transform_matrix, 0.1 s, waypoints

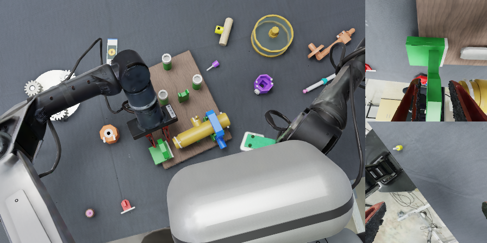R 170 -134 173, -11 9 -99, 80 -58 -14, 91. L 295 94 82, -53 -7 -85, 16 -99 -1, 26. Camera 166 75 1037, 17 -5 -98, -26 -96 0
right matrix: 0.588 0.801 -0.112 0.170 0.809 -0.581 0.090 -0.134 0.007 -0.143 -0.990 0.173; gripper: 0.091
left matrix: 0.836 0.158 -0.526 0.295 0.141 -0.987 -0.074 0.094 -0.531 -0.012 -0.847 0.082; gripper: 0.026

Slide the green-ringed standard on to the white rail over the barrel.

left matrix: 0.846 0.172 -0.505 0.316 0.157 -0.985 -0.074 0.098 -0.510 -0.017 -0.860 0.133; gripper: 0.027
